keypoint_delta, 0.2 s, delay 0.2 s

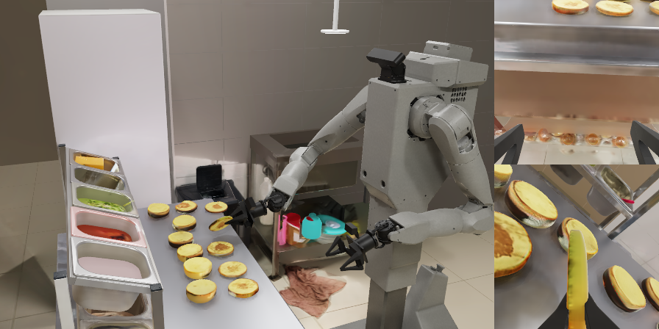R -76 829 1647, -91 20 -37, -41 -62 67, 8. L 304 878 1444, -87 35 -34, -37 -2 93, 89. Base. Camera 895, 0 34 94, 100 0 0

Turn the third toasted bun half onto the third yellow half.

R481496499497509512504501487 L500500500501500496498499504 B500500500
